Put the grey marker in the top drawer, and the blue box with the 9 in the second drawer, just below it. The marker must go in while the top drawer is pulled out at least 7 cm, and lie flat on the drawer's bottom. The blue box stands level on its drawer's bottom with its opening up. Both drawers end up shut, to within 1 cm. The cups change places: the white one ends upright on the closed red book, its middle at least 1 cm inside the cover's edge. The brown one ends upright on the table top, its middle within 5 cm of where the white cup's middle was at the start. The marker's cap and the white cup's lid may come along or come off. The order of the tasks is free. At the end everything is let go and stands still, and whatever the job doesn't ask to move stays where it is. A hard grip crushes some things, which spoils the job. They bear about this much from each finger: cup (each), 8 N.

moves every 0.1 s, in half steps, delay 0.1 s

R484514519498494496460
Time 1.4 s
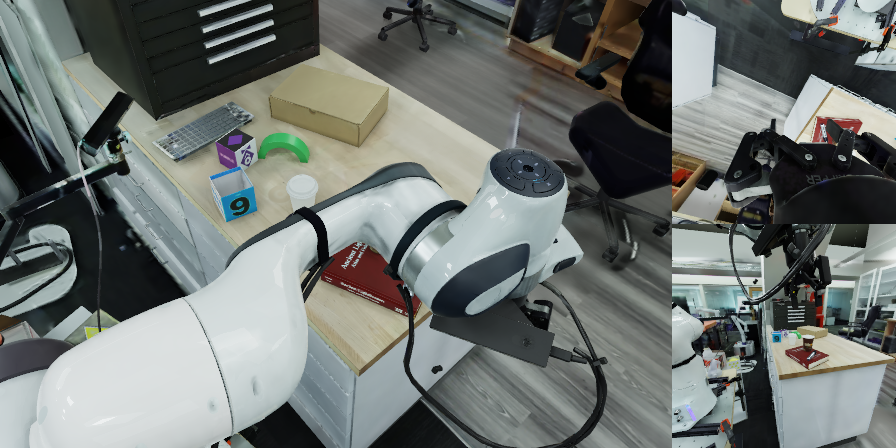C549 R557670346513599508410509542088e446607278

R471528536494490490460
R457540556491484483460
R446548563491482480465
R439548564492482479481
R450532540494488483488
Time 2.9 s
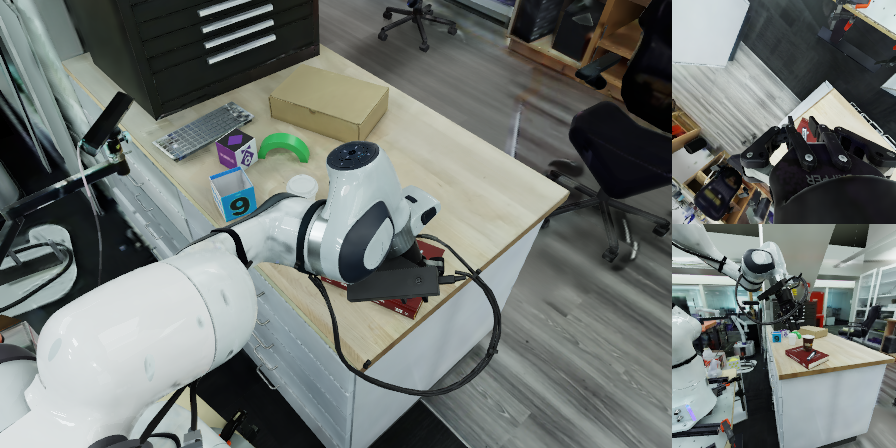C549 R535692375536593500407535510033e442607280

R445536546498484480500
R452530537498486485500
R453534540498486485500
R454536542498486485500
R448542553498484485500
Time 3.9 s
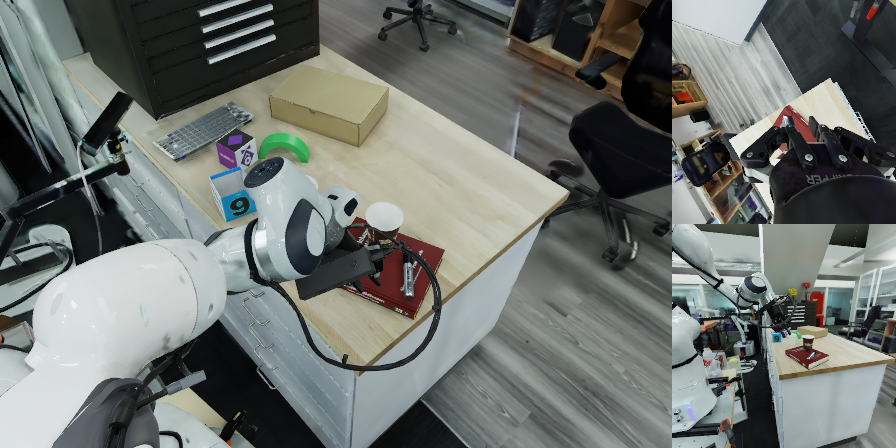C549 R515706392550586505415551487033e441606286

R449542542501486491500
R446542544501486491500
R439548548501484491500
R449540539501486494500
R446542540501486494500
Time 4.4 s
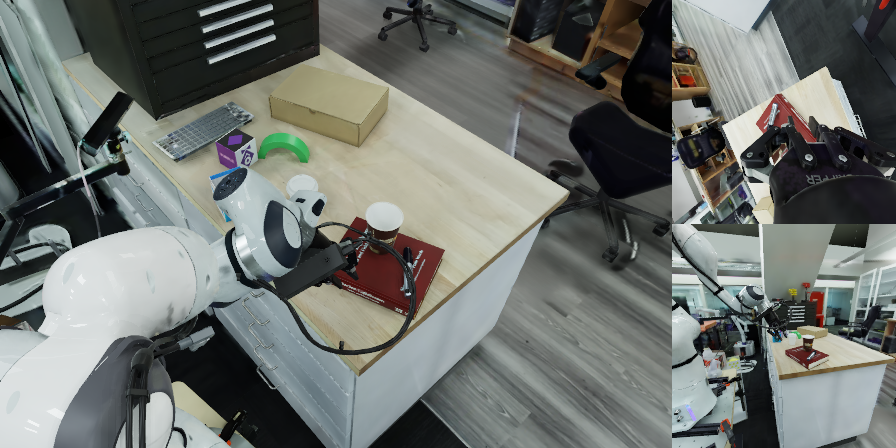C549 R505714399554583509419555478033e442605292

R443544541503484495500
R436548546503482495500
R446540536502486497500
R445542535504486498500
R441542537504486498500
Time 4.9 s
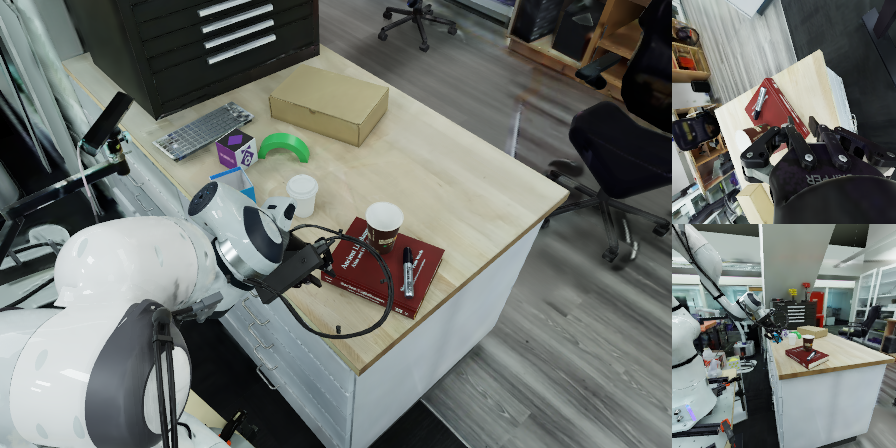C549 R494722405556582515424557469033e444605298

R431546542505484499500
R444538536504488500500
R441540537505486503500
R437540539505484503500
R427544540507482504500
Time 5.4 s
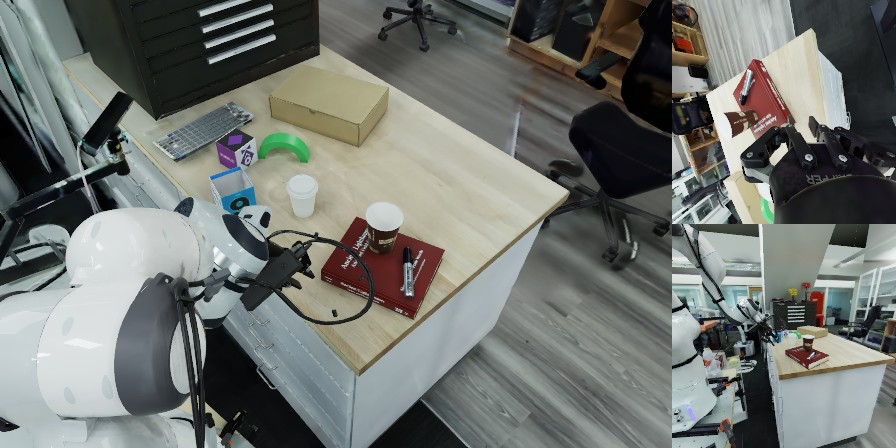C549 R482730410554581522429558462033e446605304

R440536534507488504500
R437538532508488507500
R431540534509486508500
R422544533510482511500
R434538528507486509500
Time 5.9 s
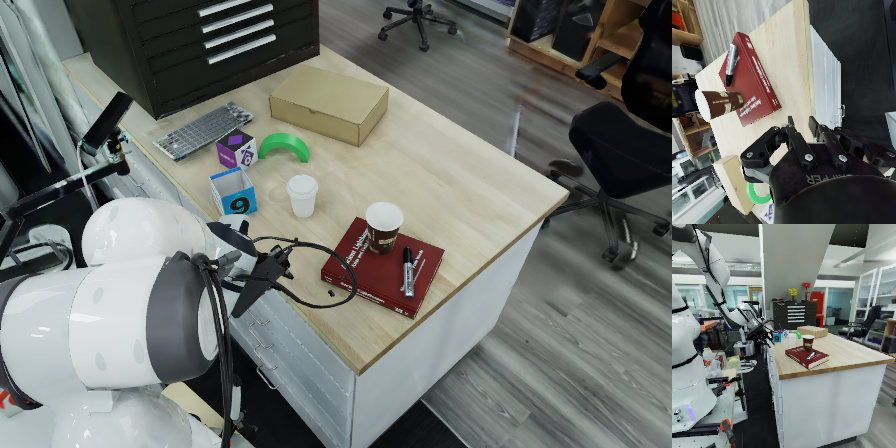C549 R470737414549581531432558456033e449605310

R433540527507486509500
R429542533508486510500
R419550535510484511500
R432542529507488511500
R430548531507488511500
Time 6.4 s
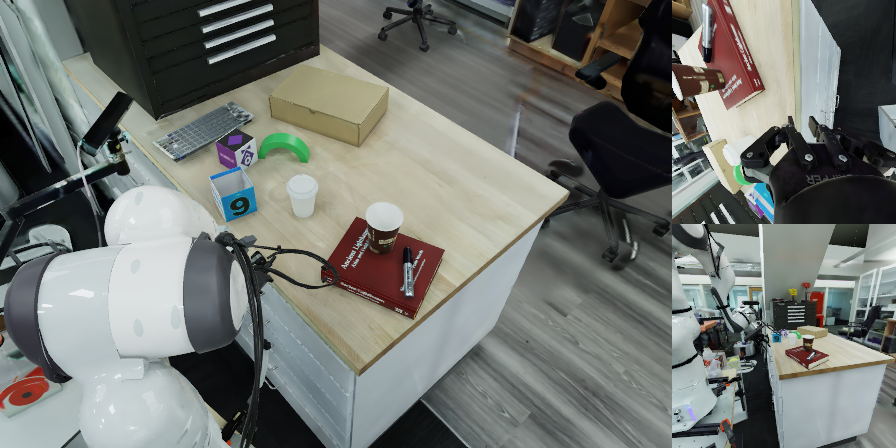C549 R458745417542582539434557451033e454607319

R430552535507486511500
R424558538507484511500
R436550534506488510500
R440556539507490509500
R443562545508490507500
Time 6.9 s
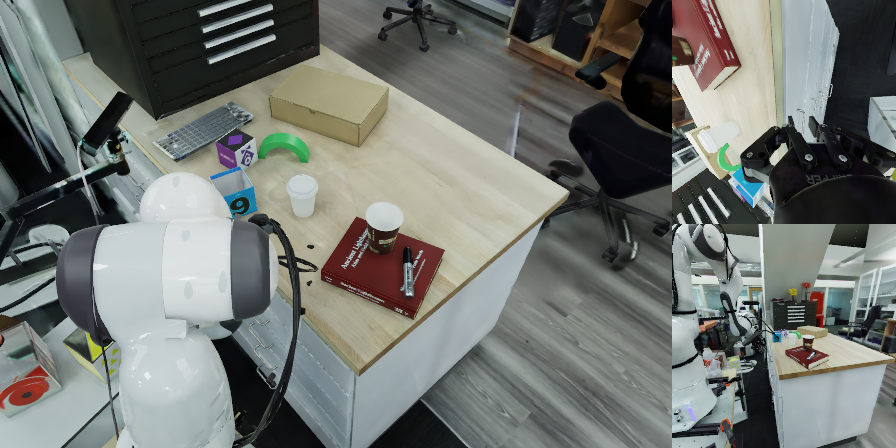C549 R446754420533583545436555446033e460611330

R441570549508488507500
R450560540505492508500
R465564544505494508500
R480562546504496505500
R487558546505498503500
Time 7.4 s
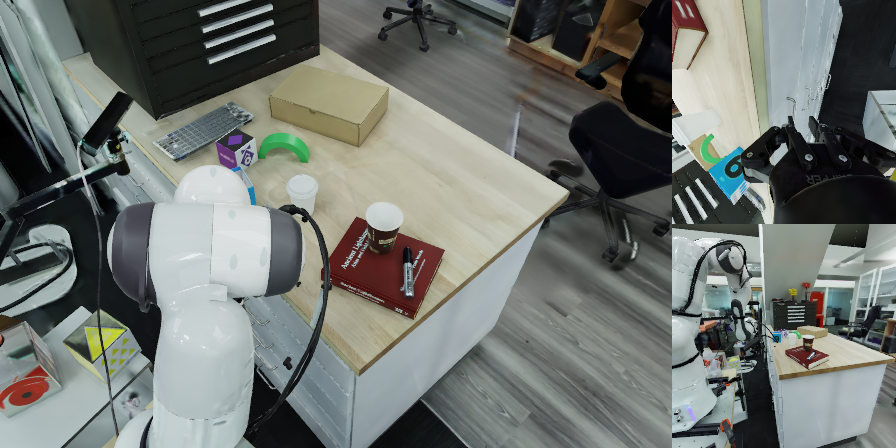C549 R439765426527583549439554443033e466618343

R489554542505498503500
R487546537505498503500
R490530529
R495522525
R499516525
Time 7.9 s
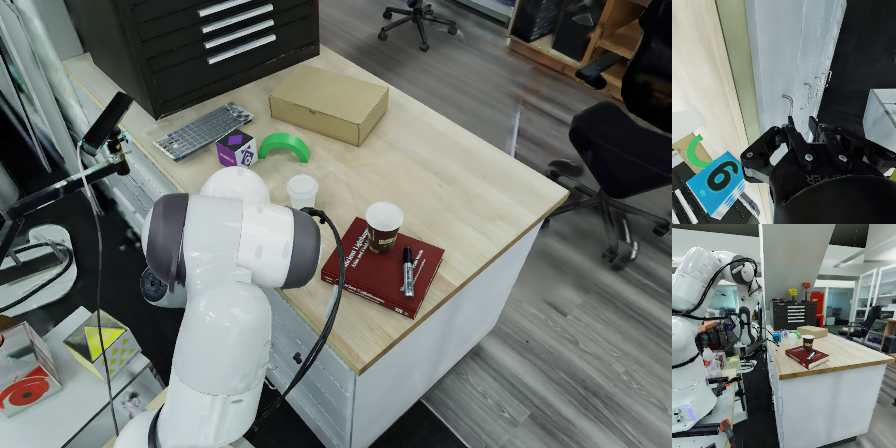C549 R437773430525583549439553441033e470625351

R502514524506502501500
R503516523504502500500
R503518523
R501518522
R499516521
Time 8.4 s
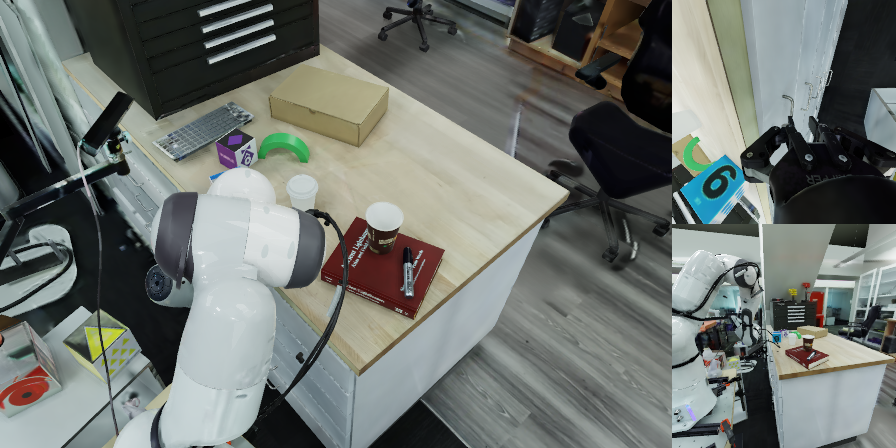C549 R438775432525583550439553442033e471628353

R499510518
R498506515
R499502513
R499500513
R499500513
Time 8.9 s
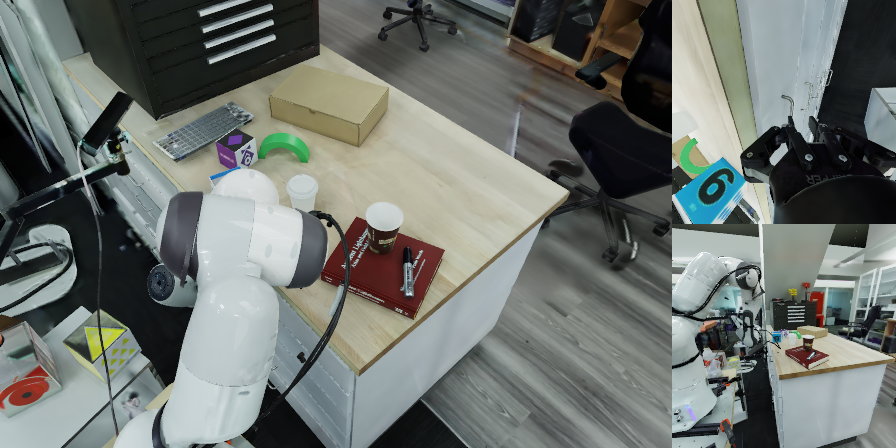C549 R438777433525583550439553442033e471629355

R498500511
R497502505
hold
hold
hold
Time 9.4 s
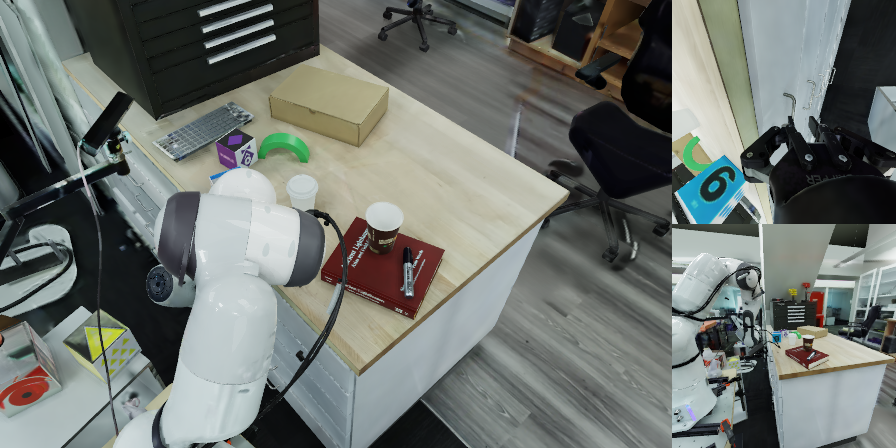C549 R438777434525582551439554443033e471630356

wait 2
R507518511
R514532520
R514536520
R511542521
R507538520
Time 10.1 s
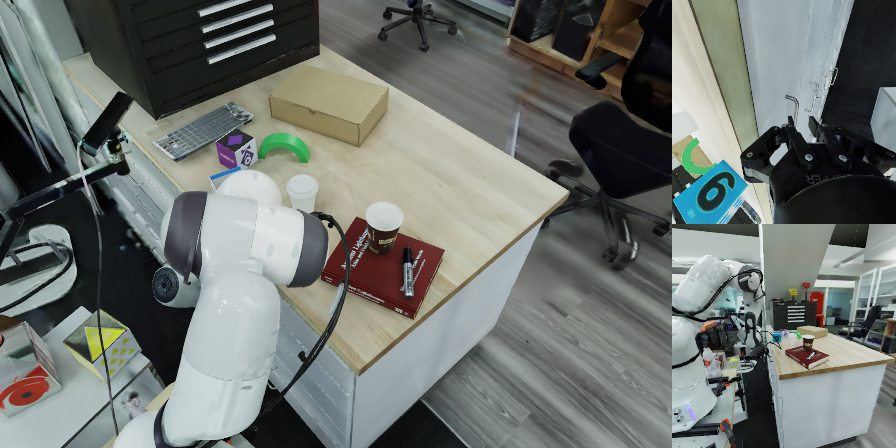C549 R441781436525582551439555443033e472633358

R505532519
R503526518
R502520515
R505514515500500500490
R505510515500500500490
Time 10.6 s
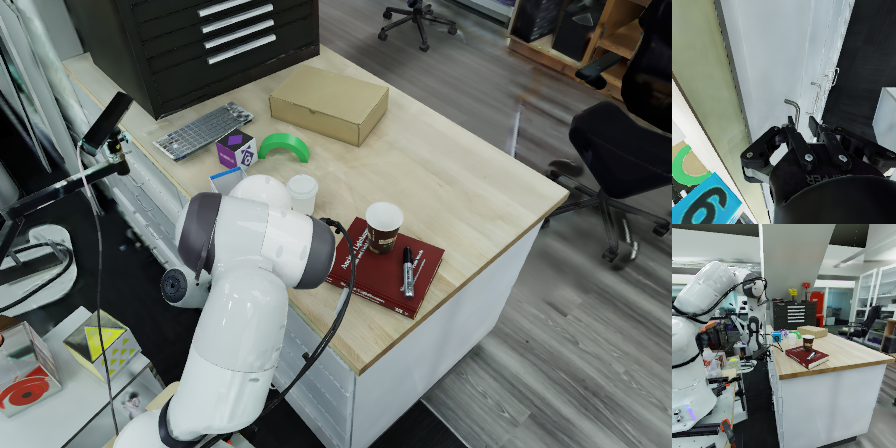C549 R442786439525582551438554443032e474638361

R507508516500498500490
R508506514
R504504509
R500502504
hold
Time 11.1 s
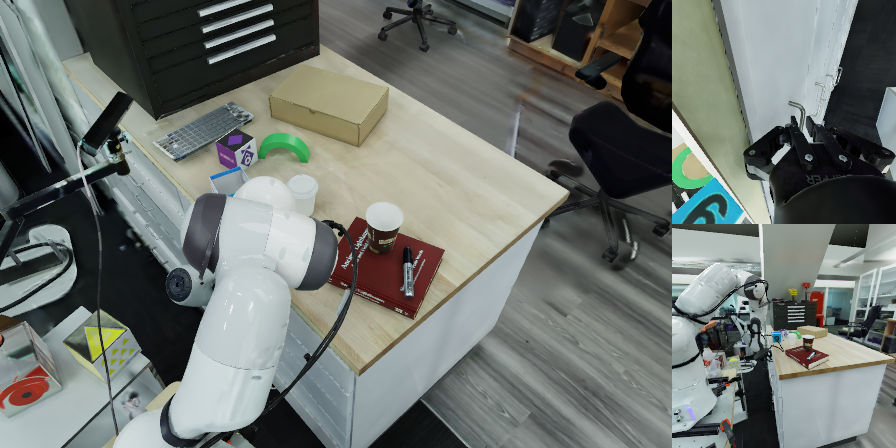C549 R444787442526582551438555444023e475639363

R496498500
R496498500
hold
hold
hold
R500498500500500500495
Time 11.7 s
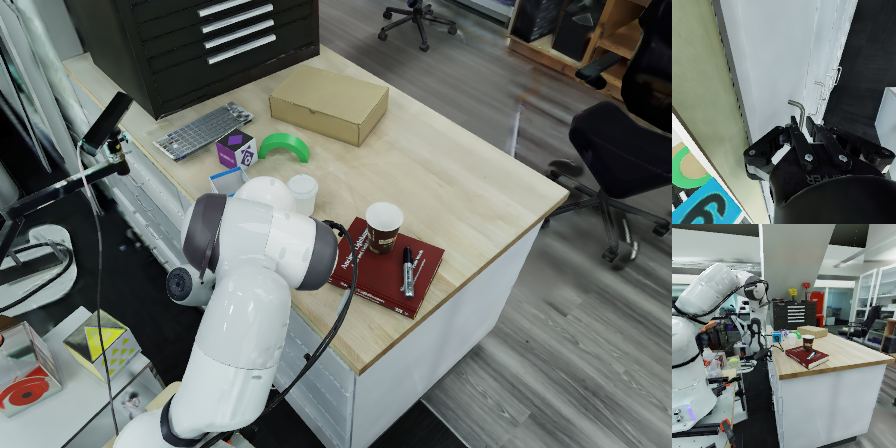C549 R443787442525582551438554443023e475640363

R501498498500500500495
R501498498500502500490
R501498498500502500494
R501498498500502500490
R501498498500502500495
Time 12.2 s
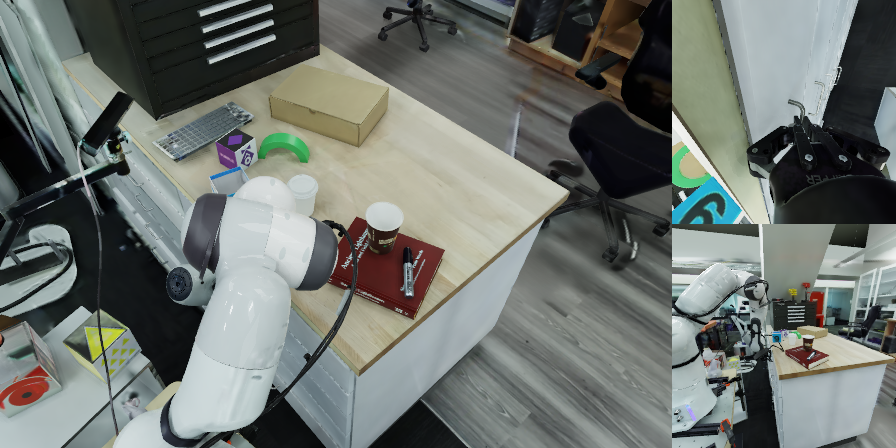C549 R443787442525582551439554443011e475640363

R497498493500502500488
R493498489500502500491
R478498478500502500491
R465500465500502500491
R446500447
R425500427498502503491
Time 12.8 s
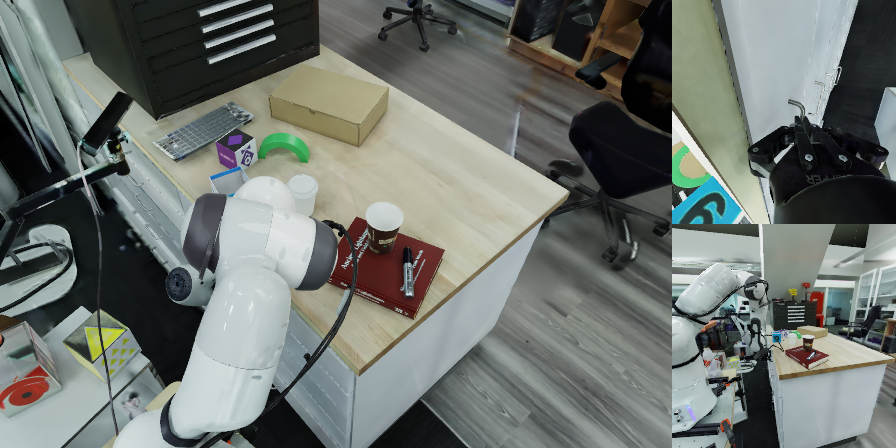C549 R442787441525582552439555443009e474639363

R407500410495500504491
R394500400494500506491
R398500402493500508491
R398500402493500508491
R401500404495500509491
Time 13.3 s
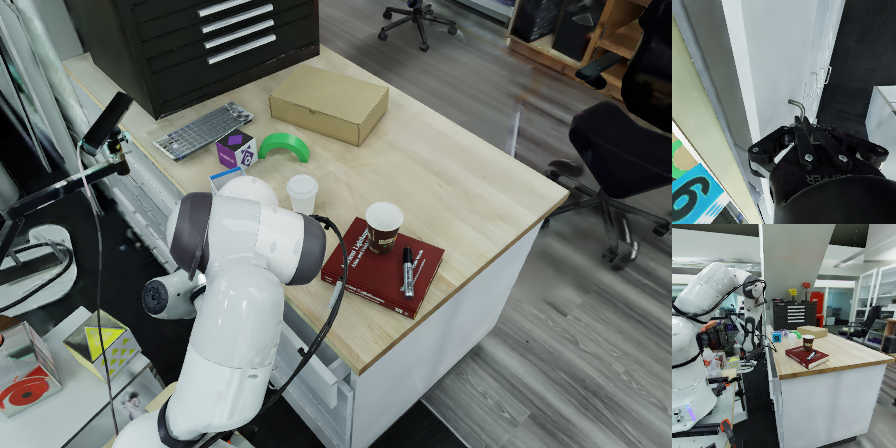C549 R430787430524583550438553442009e470637362

R410500412496502507491
R410500412496502507491
R414500414494502506491
R419500417494502506491
R435500433496502507491
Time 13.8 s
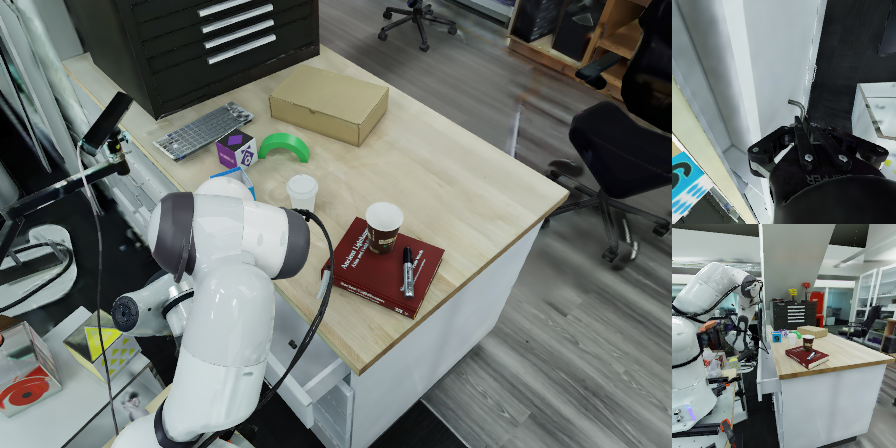C549 R417787418522585548437550441009e465636362

R442500440496502507491
R452500448497502505491
R457500451
R459500455
R465500458
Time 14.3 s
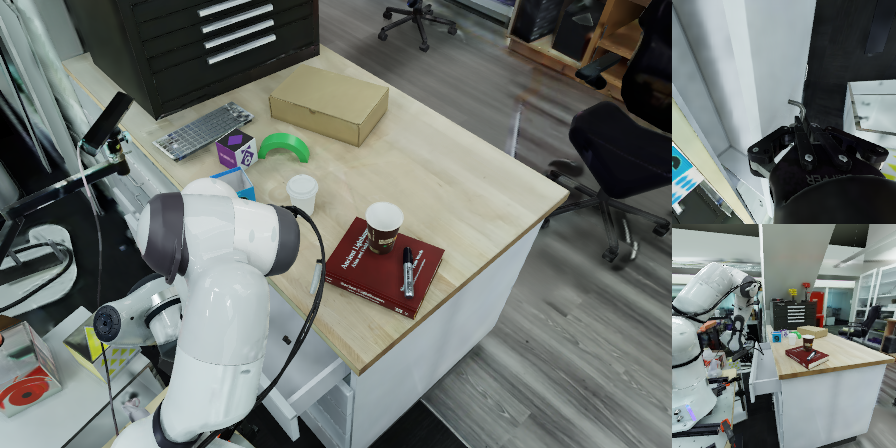C549 R411787413521585548437549440009e462635362

R474500469498502503516
R486500477498502503516
R493500484498502503516
R502498492498504503505
R508498495
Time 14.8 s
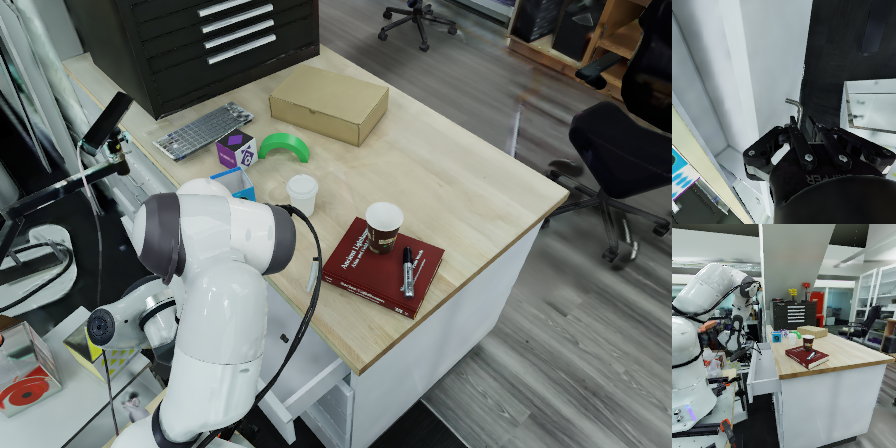C549 R408787411520586547436548439025e461635362

R509498496
R509498496
R509498496
R509498496
R509498496
R507496497
R505496496
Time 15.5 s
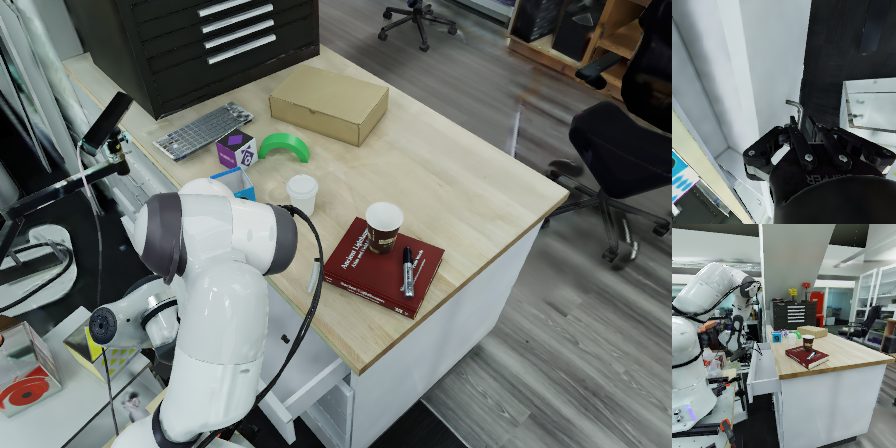C549 R409788411519587546435547440025e461635362

R503496495
R500496496
R500496496
R502496497
R502496497
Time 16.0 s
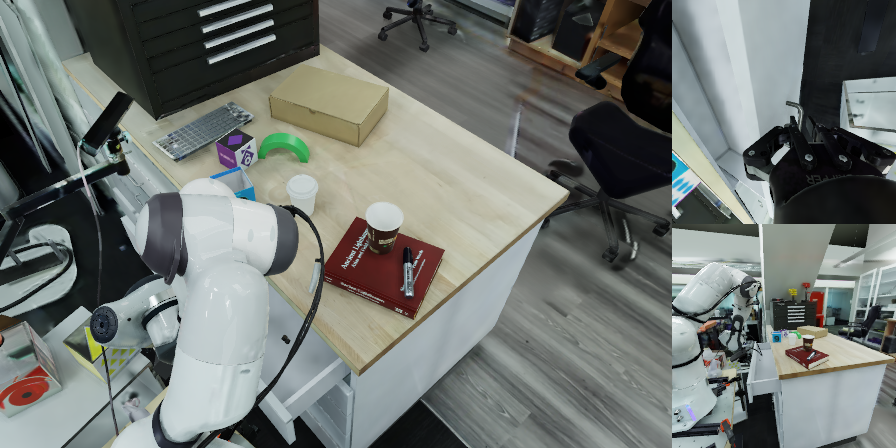C549 R409788411519587546434546440025e461635362

R502496497
R501496498
R500494500
R502494501
R499494502
R500496500
hold
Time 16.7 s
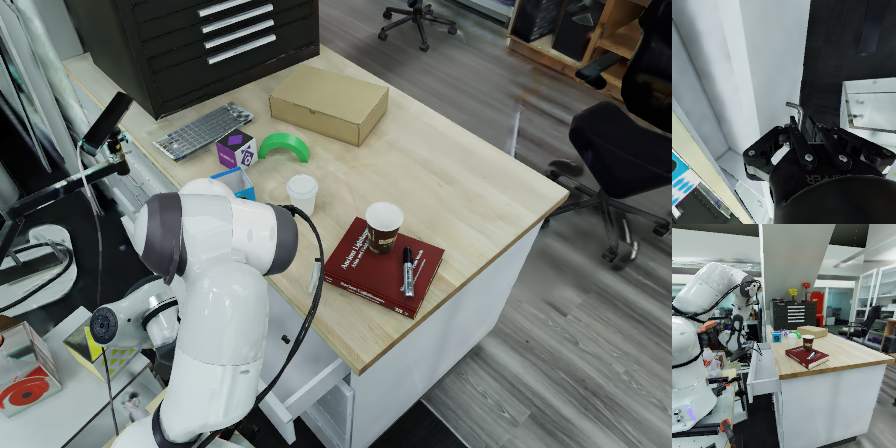C549 R410787411520587546435547440025e461635362

hold
hold
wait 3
R494476490
R488452477
R485410470502502497500
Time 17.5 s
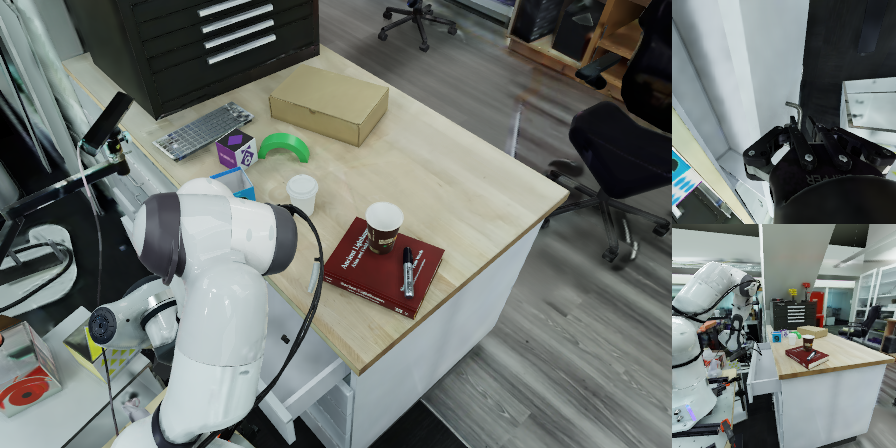C549 R408786409520587545434546441025e460631358

R488372470504504493500
R507346481506508490500
R527334493507510488500
R571348514505520491524
R608368529502528497524
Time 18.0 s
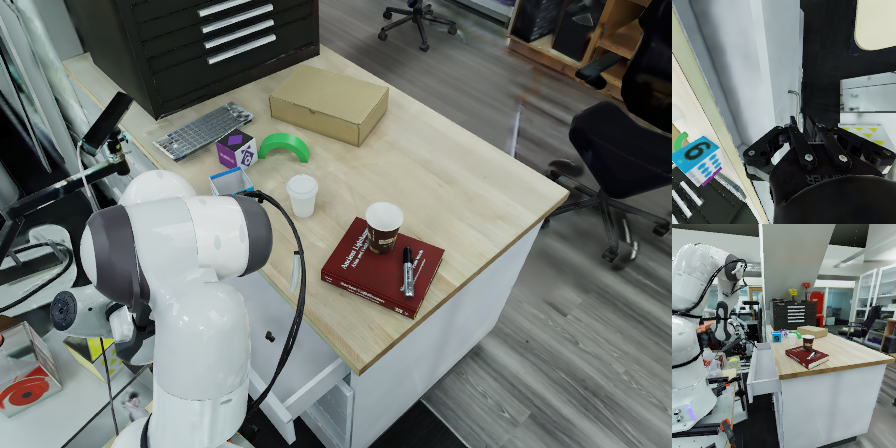C549 R406762404527586543429548448026e454617341

R621404539500528500522
R617432542498524503508
R603454538497522505500
R569474529494514506500
R565478532493514508500
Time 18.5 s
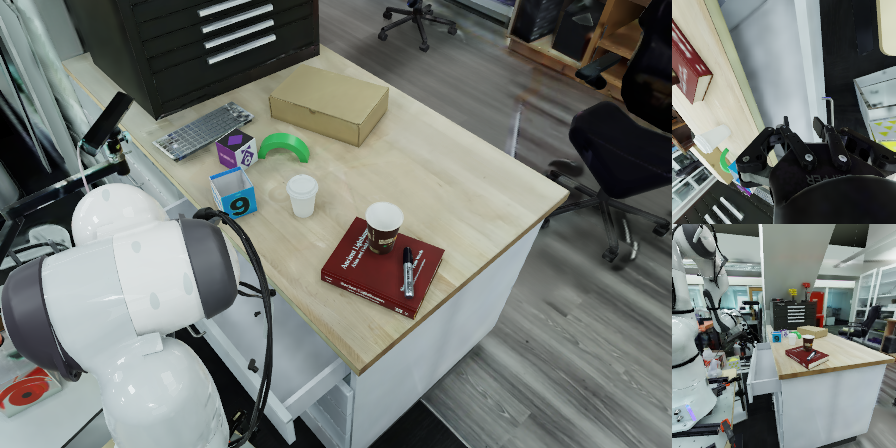C549 R427748410535586536420548464048e450607321

R567478535493516508500
R580474541495518509500
R564474541498512508500
R568472543498512508500
R572470543496514507500
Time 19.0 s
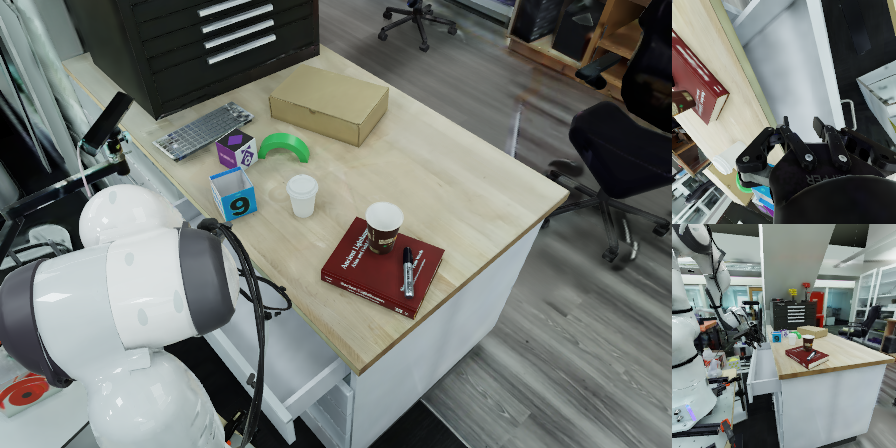C549 R440746413536589528413543475048e450606318

R582466546495516509500
R566470546498510508500
R570470546498508508500
R574472544498510508500
R585470546495512509500
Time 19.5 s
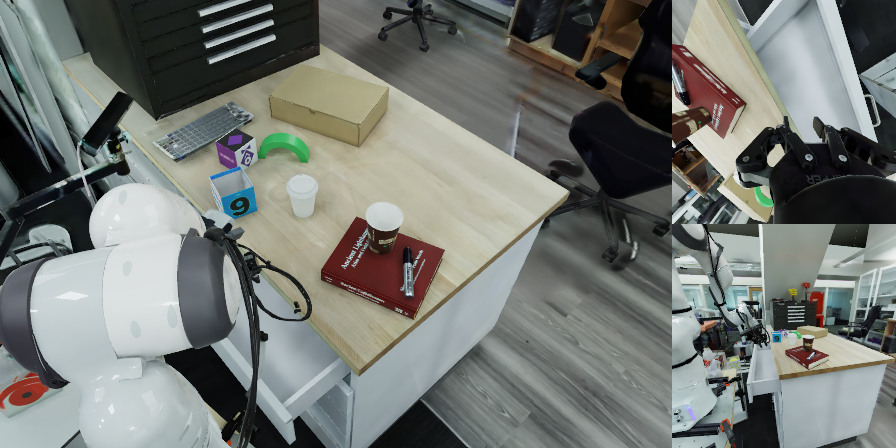C549 R453742416535591521409538485048e451606316

R570474542496508507500
R576474541496506507500
R581476536493508508500
R593474535492508509500
R579478531493506508500
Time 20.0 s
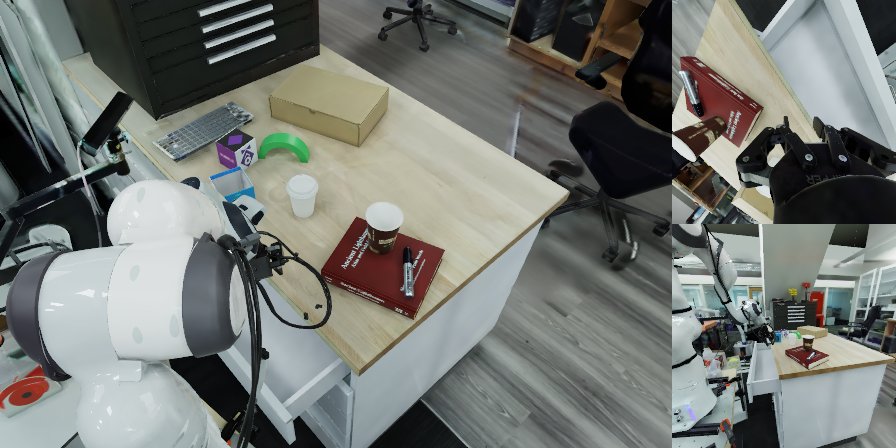C549 R467737420532593516406533494048e453606316

R584478531493504508500
R586480528492504509500
R595478528490506508500
R581482527491504507500
R582486526492502509500
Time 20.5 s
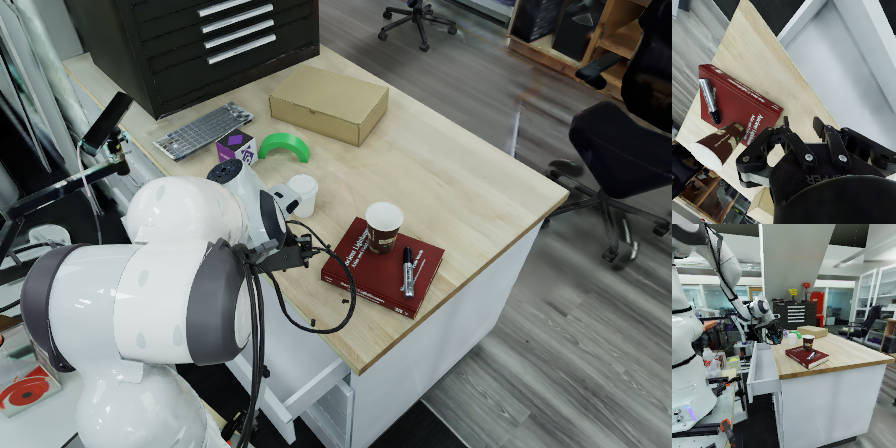C549 R482733422529595512404529501048e456606316

R586490523490500513500
R598490523489500514500
R583494524490500513500
R585498525492498514500
R588502524491498515500
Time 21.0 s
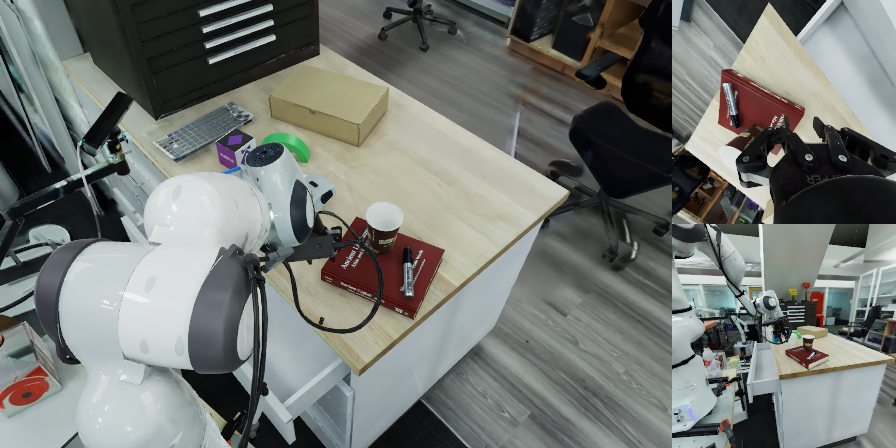C549 R495728423525596509403525505048e458606316

R598504523491496518500
R584508522491496515500
R589508523491496518500
R593508520490494520500
R603506519490494520500
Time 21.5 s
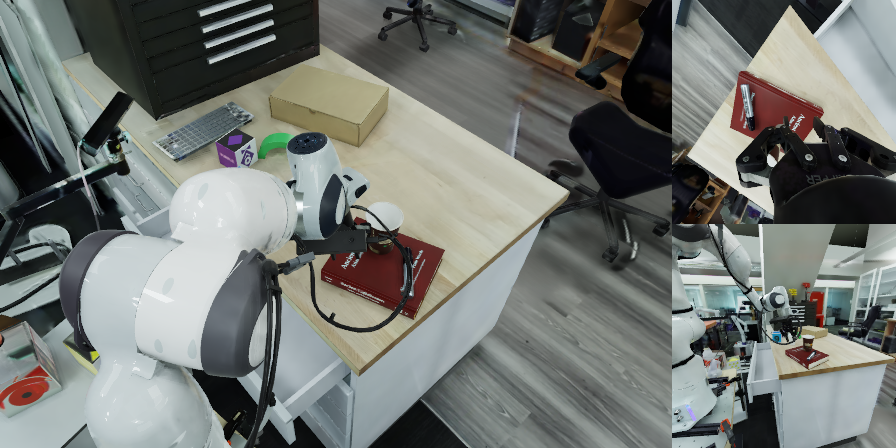C549 R509724423519598506402518506048e463606318

R591508519493494516500
R593510520493494516500
R595512520493494519500
R605510518492494521500
R595514517493494519500
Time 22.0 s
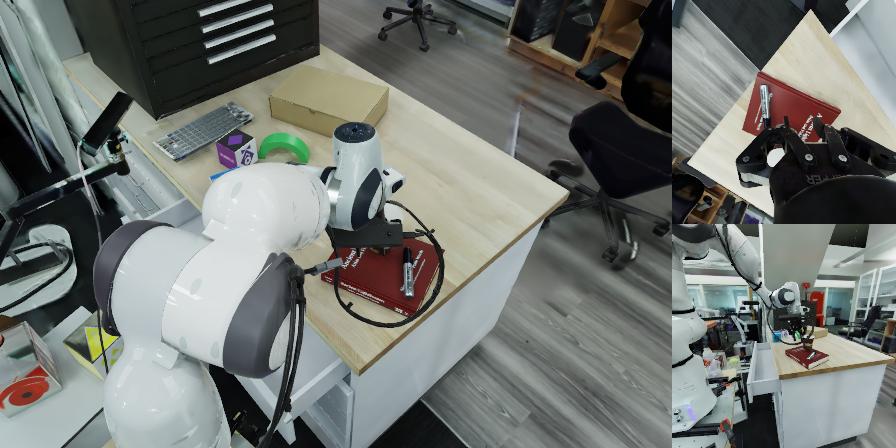C549 R523721422512599504401512506048e469608320

R592520517494494518500
R583526517494494518500
R577528515494494515500
R571528514494494515500
R565528513495494513500
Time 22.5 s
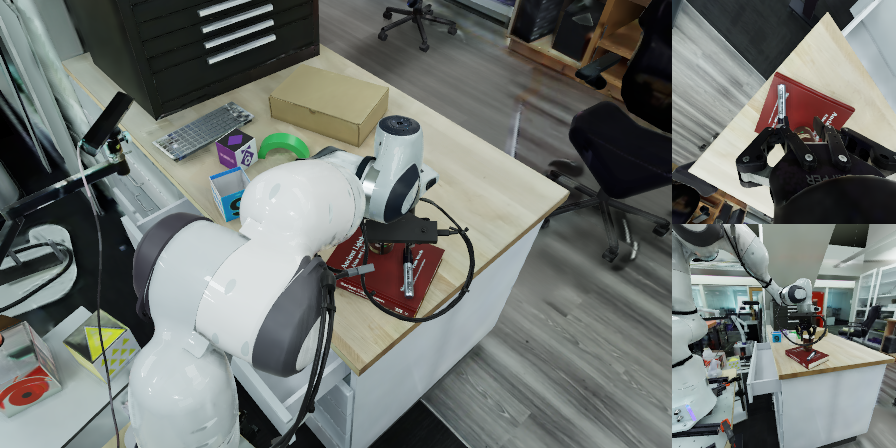C549 R534720423507600502400506507048e476610323

R556528512496494511500
R549532511496494511500
R543536509496494511500
R542540508497494510500
R541544506497494510500
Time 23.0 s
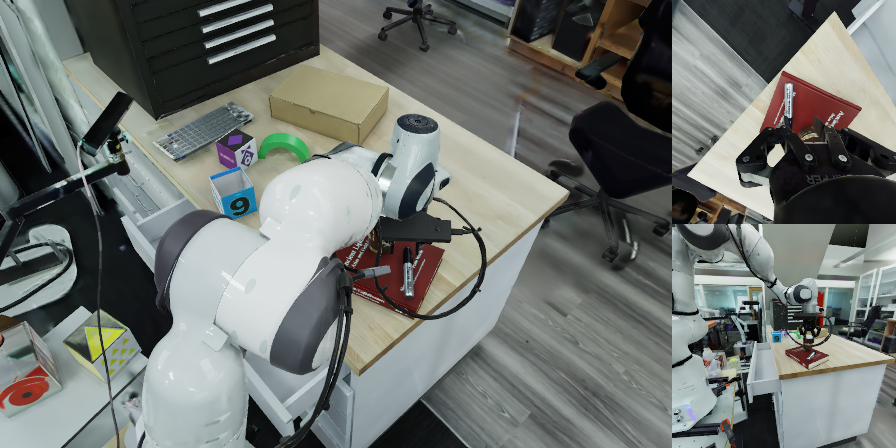C549 R538721424504600501400504507048e480612325

R541544506497494510500
R541540506498494508500
R538536506498494508500
R535532507498494508500
R534530509499494506500
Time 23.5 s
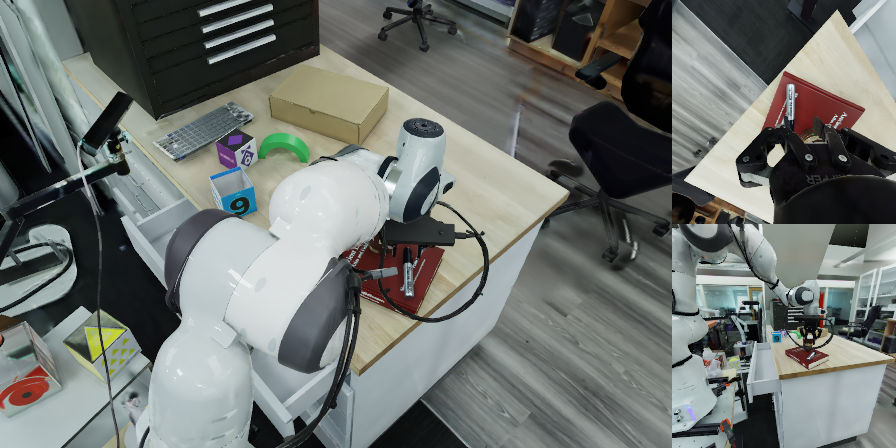C549 R539724423503600500400503507048e482613326

R533528508499494506500
R534528506499494506500
R529528506499494506500
R520524505499496506500
R509518505
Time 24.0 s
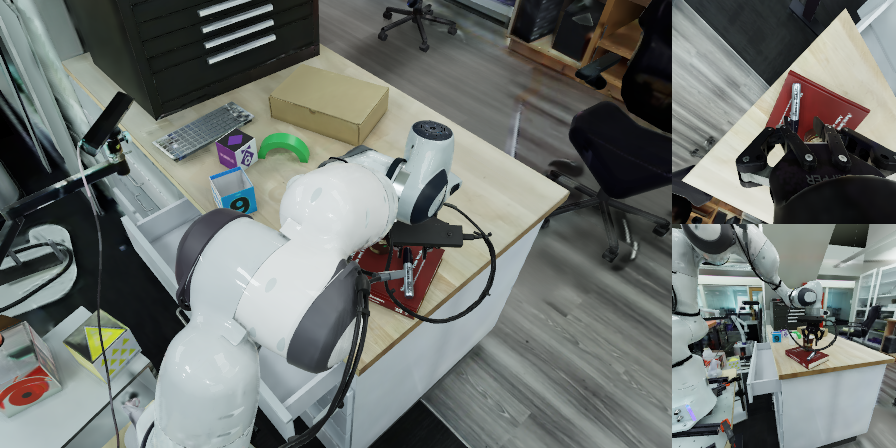C549 R544726424501600501400501504048e484615328

R500510504
R495502501
R494494499
R492492498
R492494498
